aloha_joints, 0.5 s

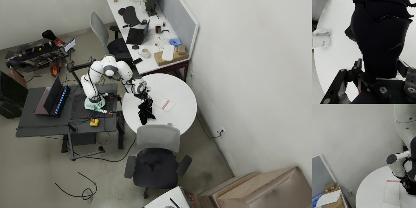R joints 23 35 -20 -129 -61 165 22, 535 -7 142, 21 -39 -90, -65 63 -43, 78. Camera 574 -957 1971, 3 45 -89, 100 -6 0
[0.396, 0.608, -0.356, -2.245, -1.069, 2.872, 0.388, 0.88]

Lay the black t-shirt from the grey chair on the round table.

[0.483, 0.637, -0.402, -2.306, -1.146, 2.940, 0.557, 0.43]
